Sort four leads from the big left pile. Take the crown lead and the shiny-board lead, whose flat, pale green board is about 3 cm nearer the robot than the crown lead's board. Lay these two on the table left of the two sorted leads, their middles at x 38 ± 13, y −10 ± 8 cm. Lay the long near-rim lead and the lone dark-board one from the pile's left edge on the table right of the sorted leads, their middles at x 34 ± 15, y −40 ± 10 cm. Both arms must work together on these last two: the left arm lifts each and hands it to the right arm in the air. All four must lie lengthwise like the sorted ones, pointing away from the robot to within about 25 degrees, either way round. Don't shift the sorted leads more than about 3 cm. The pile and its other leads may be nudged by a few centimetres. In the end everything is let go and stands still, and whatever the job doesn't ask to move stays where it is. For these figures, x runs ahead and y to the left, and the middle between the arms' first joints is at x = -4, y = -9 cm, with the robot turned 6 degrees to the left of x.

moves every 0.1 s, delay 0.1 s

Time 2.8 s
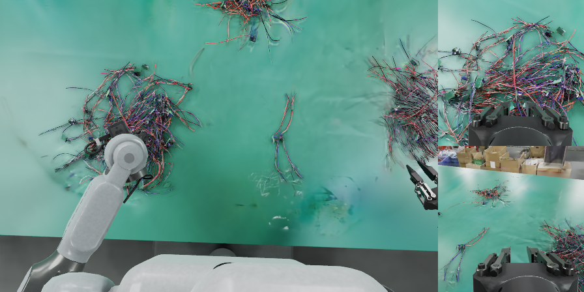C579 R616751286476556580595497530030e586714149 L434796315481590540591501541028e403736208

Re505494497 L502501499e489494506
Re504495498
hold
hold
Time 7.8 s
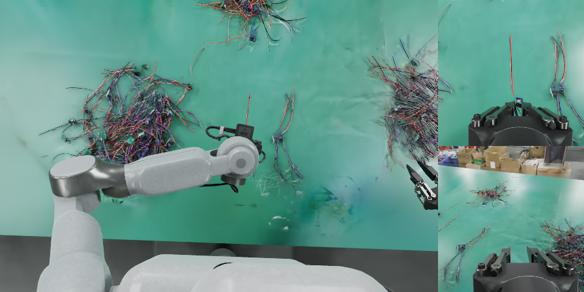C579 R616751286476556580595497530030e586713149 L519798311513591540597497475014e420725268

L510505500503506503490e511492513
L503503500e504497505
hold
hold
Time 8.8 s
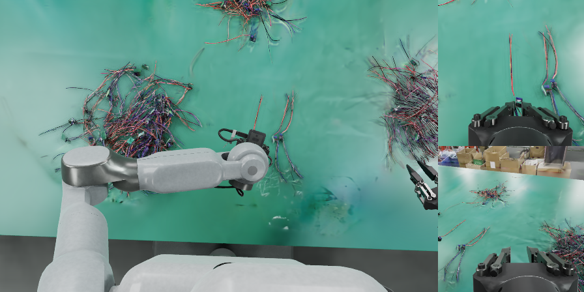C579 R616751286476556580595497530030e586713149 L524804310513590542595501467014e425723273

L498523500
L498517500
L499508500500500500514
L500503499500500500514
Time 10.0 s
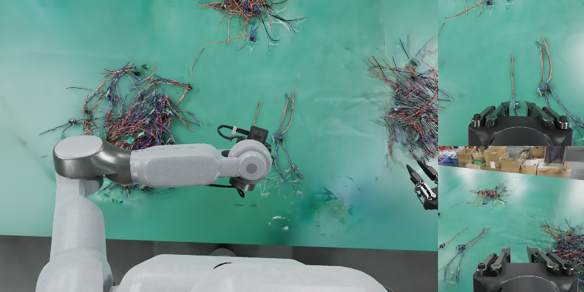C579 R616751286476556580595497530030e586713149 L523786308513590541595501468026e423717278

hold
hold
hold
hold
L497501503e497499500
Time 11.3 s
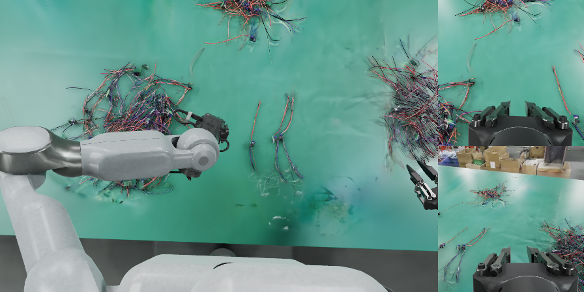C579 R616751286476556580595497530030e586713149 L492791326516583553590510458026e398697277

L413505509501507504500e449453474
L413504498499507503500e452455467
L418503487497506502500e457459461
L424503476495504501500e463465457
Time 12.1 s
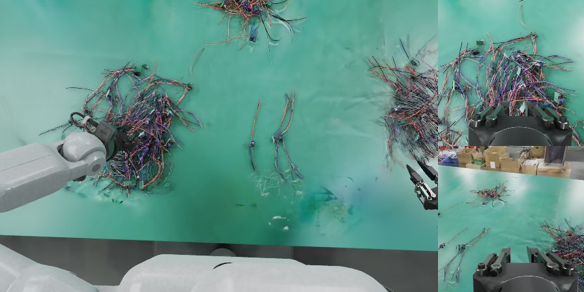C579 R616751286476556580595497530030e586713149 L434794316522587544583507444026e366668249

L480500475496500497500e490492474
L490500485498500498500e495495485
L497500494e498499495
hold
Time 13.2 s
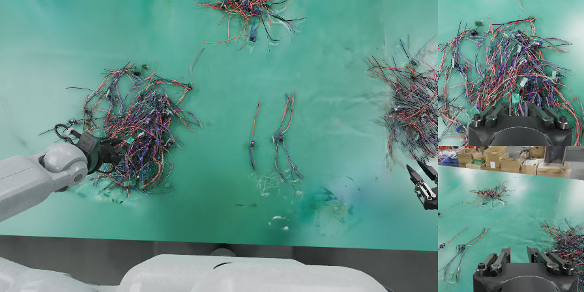C579 R616751286476556580595497530030e586713149 L428798308526588540582501443026e364666244

L503521508
L502519508
L502514506
L502511505
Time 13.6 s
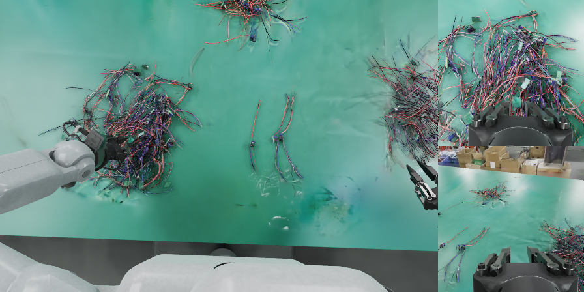C579 R616751286476556580595497530030e586713149 L430805311526588540582501443026e367669252

L501507503500500500473
L501504502500501500473
L502500500500501500483
L500500500500500500487
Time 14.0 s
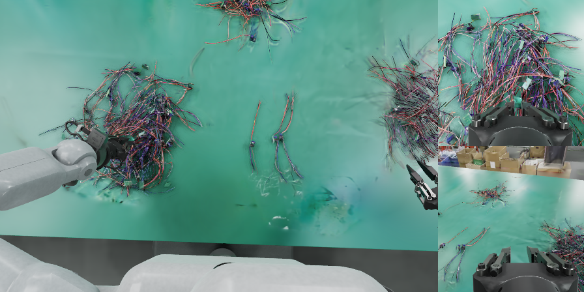C579 R616751286476556580595497530030e586713149 L430807312526588540582501443013e368670253

L500500500500500500487
L499500500500500500487
L500488500
L499476500
L501459500
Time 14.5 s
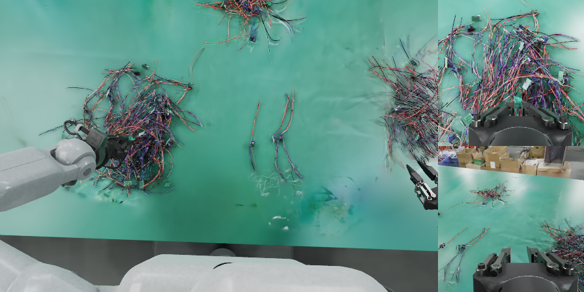C579 R616751286476556580595497530030e586713149 L430804312526588540582501443013e367668251

L502449500
L504447502
L505450502
L504471502
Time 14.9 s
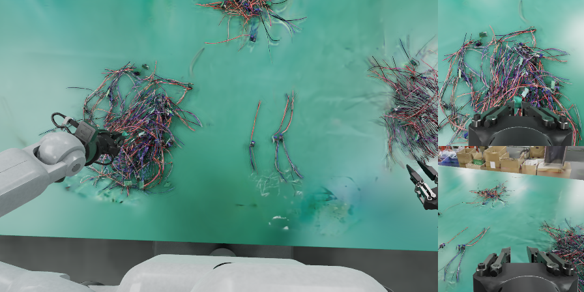C579 R616751286476556580595497530030e586713149 L429786312525588539582501443013e362663239

L504489502
hold
hold
hold
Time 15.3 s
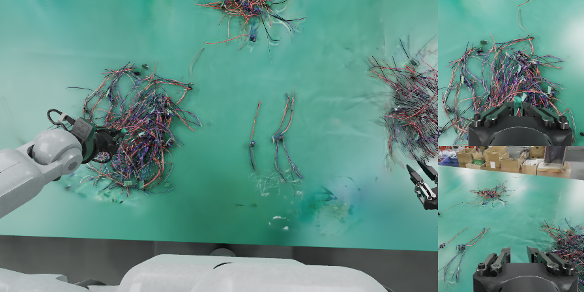C579 R616751286476556580595497530030e586713149 L430781312526588540582501443013e361662236

hold
L501501503e501500506
L504503511500500502490e505500518
L511506522500500505490e510502534
L521509531501501505490e517506548
L535512536501502505490e526510558
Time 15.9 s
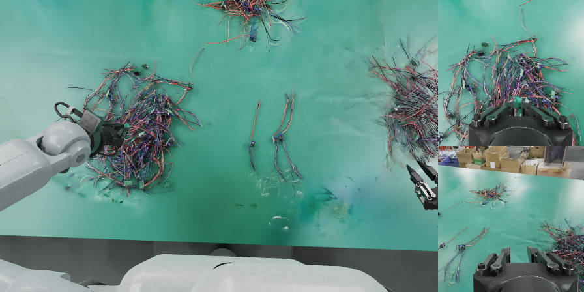C579 R616751286476556580595497530030e586713149 L434782318522589540582504443013e364663245

L548515537501501505490e535516564
L566517534501502503490e545523566
L580519525500502502490e553529562
L590519515498501500490e560535556
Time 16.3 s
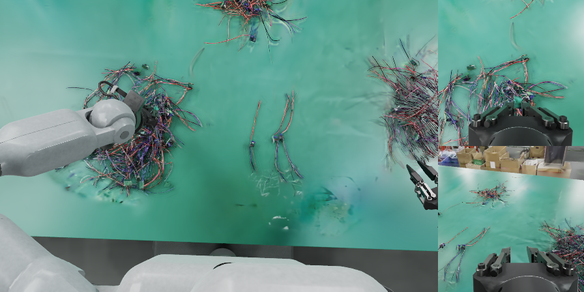C579 R616751286476556580595497530030e586713149 L455788332518590540581510442013e379670269

L597518502497500499490e563537547
L595516491496500498490e564537536
L590513481495500497490e560535526
L576509479495500498490e552530517
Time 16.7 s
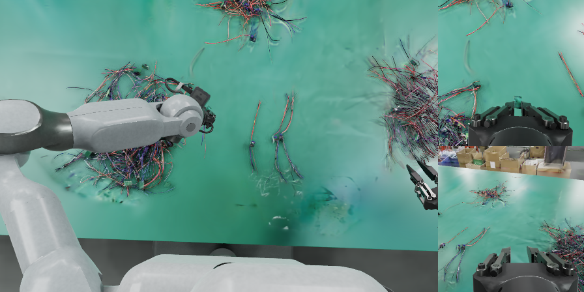C579 R616751286476556580595497530030e586713149 L493795331519591536581506441013e403683287

L558505480496500498490e540523510
L535503487497499499490e524514505
L513502496e510506501
L503501501
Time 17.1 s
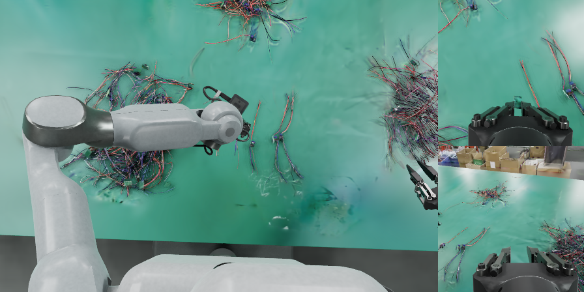C579 R616751286476556580595497530030e586713149 L513796324521593531581501441013e417691292

hold
hold
hold
L500509500
L500518500
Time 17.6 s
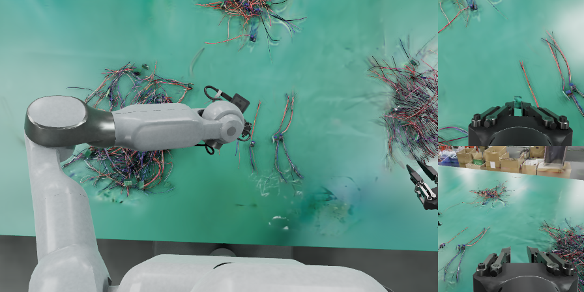C579 R616751286476556580595497530030e586713149 L514797325521593531581501442013e418692292

L499526499
L499528499e512501503
L499526500e513499505
L498523502
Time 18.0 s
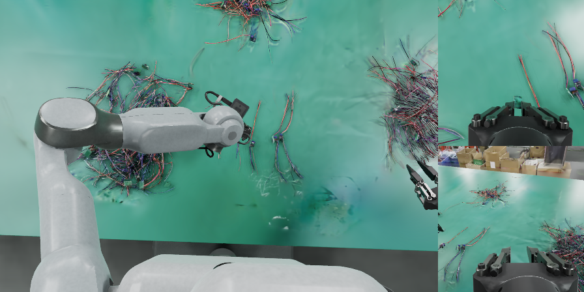C579 R616751286476556580595497530030e586713149 L514806324521593530581500442013e421694292

L497518503
L498515500
L499507501500500500514
L500503500500500500511
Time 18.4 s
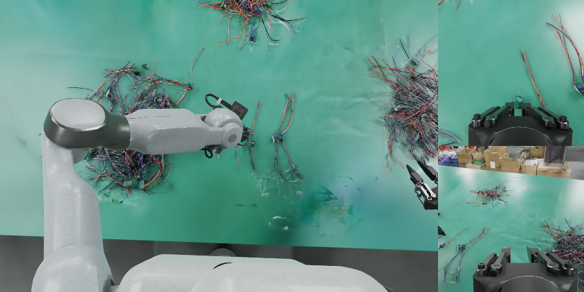C579 R616751286476556580595497530030e586713149 L513813325521593531581501442013e424695292

L500488499500500500509
L499474498e493480506
L499455499e487469509
L498445499
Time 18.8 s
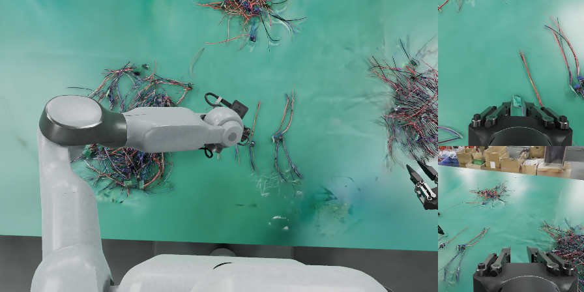C579 R616751286476556580595497530030e586713149 L513806324520593530582501442023e422692293

L499446497
L501449496
L501470497e494476504
L501489500e499486503
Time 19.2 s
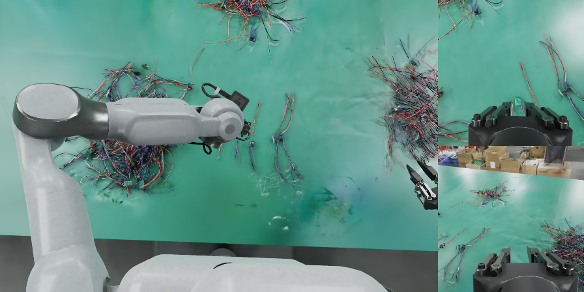C579 R616751286476556580595497530030e586713149 L512787323520593531582501442023e417681295

hold
hold
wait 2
L498500502501501499500e498499499
L492500508503501500500e494496499
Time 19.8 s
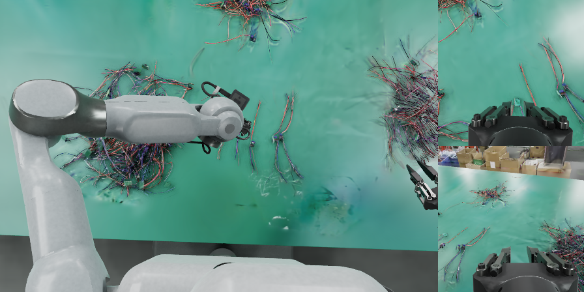C579 R616751286476556580595497530030e586713149 L513786323521593531581501441023e416678295

L481502515505501500500e489493497
L473502522507503500500e483489496
L463502526508504501500e478485493
L457501527509505502500e475483492
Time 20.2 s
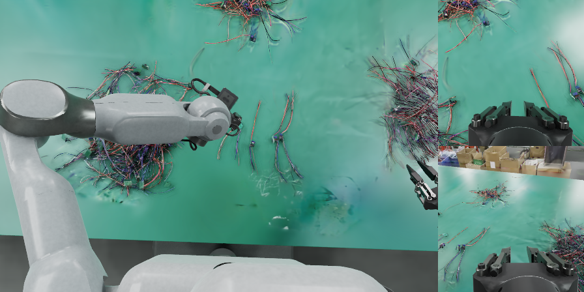C579 R616751286476556580595497530030e586713149 L505786330523590537579506438023e411674294

L452501525510507502500e472480489
L447502520509509502500e469479486
L442502513508511503500e467478482
L439503506507513503500e466478479
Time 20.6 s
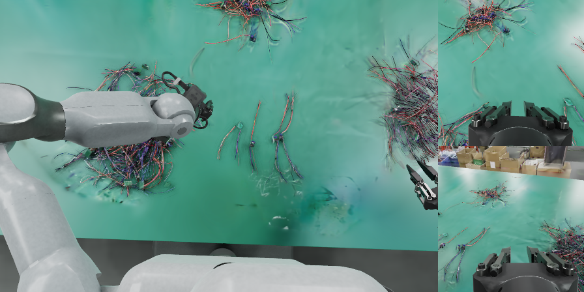C579 R616751286476556580595497530030e586713149 L486786339526584547570516431023e400667289

L438505495504514504500e465478476
L437507483501515504500e466480473
L440508472499516504500e467481470
L440511461497516505500e469484468
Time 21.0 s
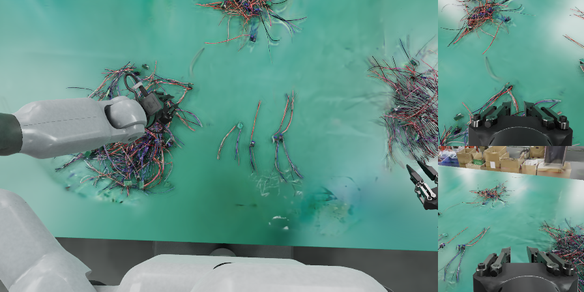C579 R616751286476556580595497530030e586713149 L462788336533583544552523418023e387659279

L444513451495516504500e471486467
L448514444493515504500e473489467
L452514438492515504500e476491467
L460512436491514503500e479494468
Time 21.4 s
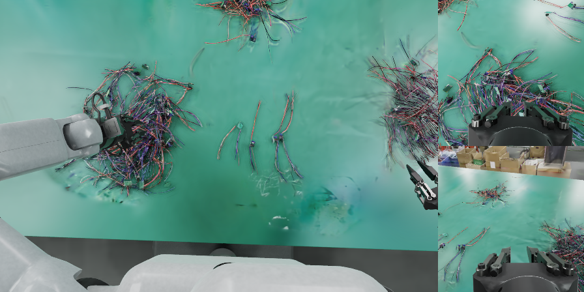C579 R616751286476556580595497530030e586713149 L441793315537588529529519406023e376653266

L464512436491513502500e482496470
L471510440491512502500e485498473
L476509446491510502500e488500477
L483506456493507501500e490500481
